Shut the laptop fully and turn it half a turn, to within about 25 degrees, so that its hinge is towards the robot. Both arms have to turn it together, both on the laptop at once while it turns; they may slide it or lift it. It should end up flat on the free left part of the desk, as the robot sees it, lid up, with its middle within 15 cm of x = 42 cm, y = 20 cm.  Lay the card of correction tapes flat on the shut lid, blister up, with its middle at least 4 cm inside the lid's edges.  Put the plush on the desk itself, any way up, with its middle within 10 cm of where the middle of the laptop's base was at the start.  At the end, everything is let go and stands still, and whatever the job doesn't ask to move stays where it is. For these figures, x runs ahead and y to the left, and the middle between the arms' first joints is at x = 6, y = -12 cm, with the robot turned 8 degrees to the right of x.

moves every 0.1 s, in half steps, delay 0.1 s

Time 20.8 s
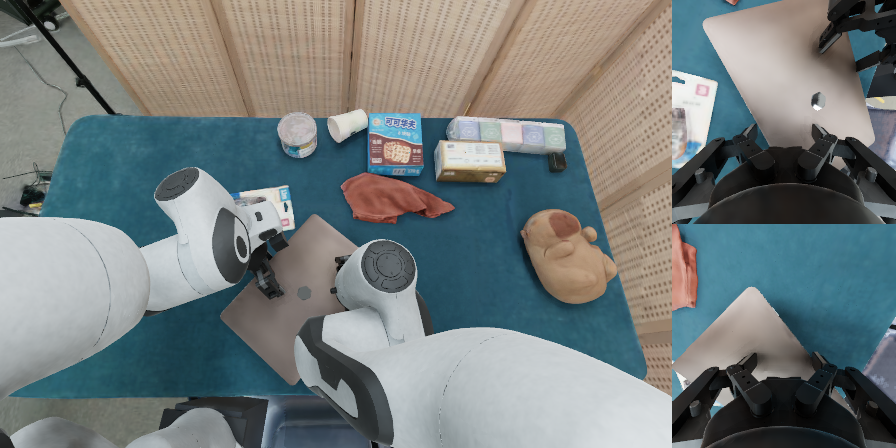C568 R503691284488599507512508401085e546543218 L468690299527594481532473409085e440543235

R437480511508532500500 L503496495488528497500
R435480512508534502500 L500498492486528497500
R432482516508534502500 L496498491486528498500
R423482518505536503500 L488496491485528500500
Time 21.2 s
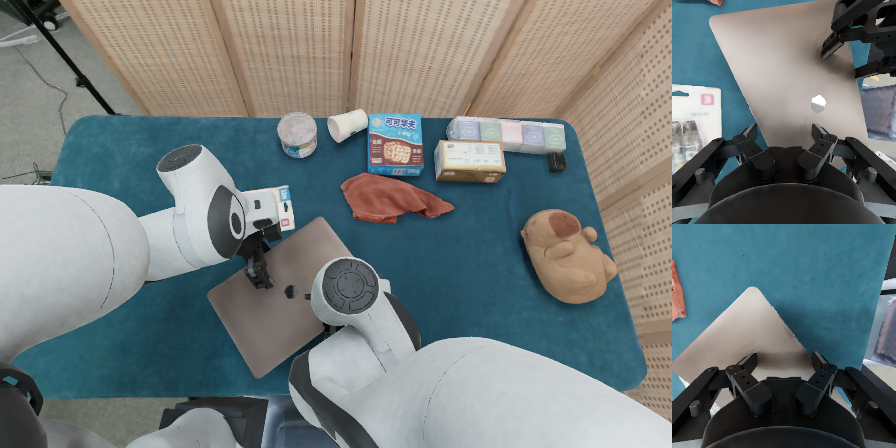C568 R494691280493599509488508401085e544543219 L464690303523593472515469406085e441544240

R420482521505536503500 L484496490485530500500
R416480520505538503500 L480496489483530502500
R416480524505536503500 L477496486483530502500
R417482526503534503500 L473496485484528504500
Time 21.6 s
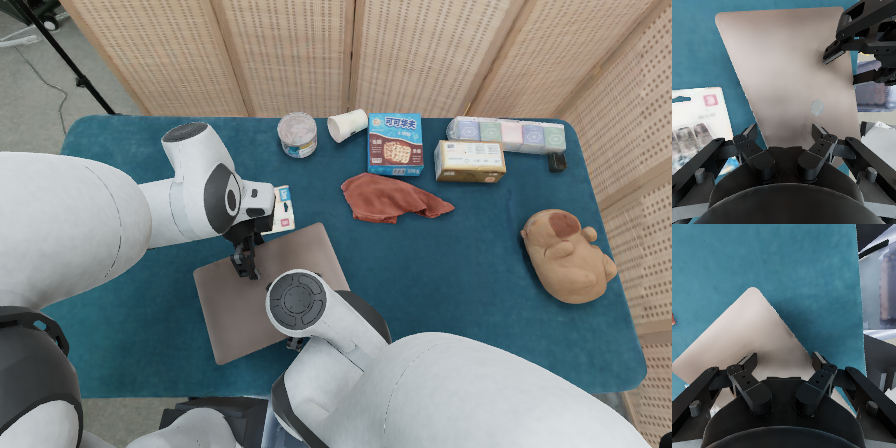C568 R482691277496599510466508406085e541545221 L458690306515592465499465406085e442546245

R420484529503534503500 L470494482484526504500
R420486529503532503500 L467494477482526506500
R424484532505530503500 L465496477482524508500
R433486537506528501500 L467498475485522509500
